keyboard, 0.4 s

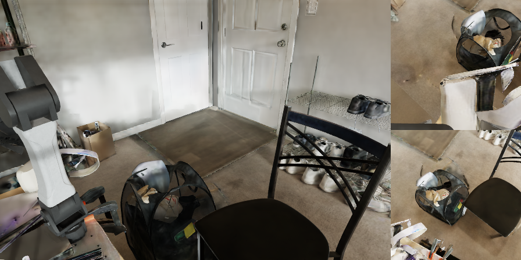R -532 397 685, 15 82 56, 96 1 -27, 72. Camera 564, -2 44 90, 100 4 0

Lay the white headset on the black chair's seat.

> d1 f2 z2
